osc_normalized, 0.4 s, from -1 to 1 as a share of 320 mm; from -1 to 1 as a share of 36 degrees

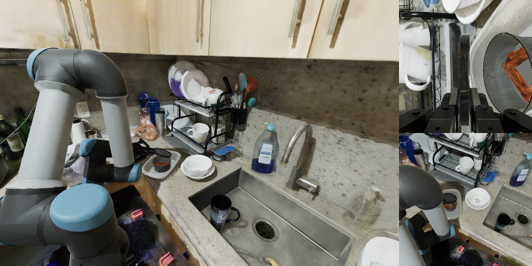R 328 300 123, 92 -8 -39, -39 3 -92, 9. Camera 3 -397 579, 63 66 -42, 73 -68 3

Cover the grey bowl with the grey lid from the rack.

[0.001, 0.001, -0.057, 0.000, 0.000, 0.000, 1.00]
